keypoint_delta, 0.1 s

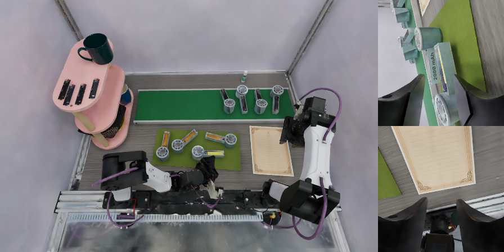R 393 781 363, 10 94 32, 96 0 -30, 43. L 88 891 316, 78 39 49, -22 90 -37, 42. Camera 966, -2 87 49, 100 2 0

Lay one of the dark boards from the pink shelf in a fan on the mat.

R500500500496500501504500499 L495458506481519505478517523
